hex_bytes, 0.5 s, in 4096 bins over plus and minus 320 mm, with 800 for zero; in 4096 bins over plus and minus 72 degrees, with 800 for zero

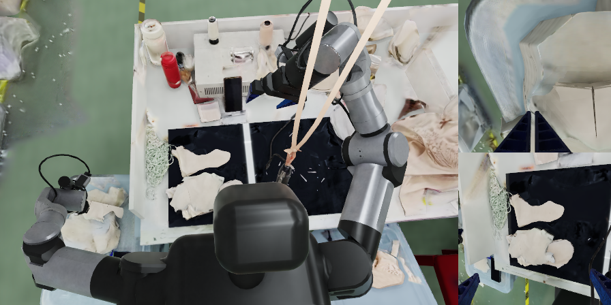R 87 793 497, -49 86 13, 87 48 10, 103. L -621 1238 315, -28 93 22, 87 35 -35, 6. Camera 1214, -1 92 40, 100 2 0

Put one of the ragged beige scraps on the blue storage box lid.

8008008008008008000008008008008008008009DA
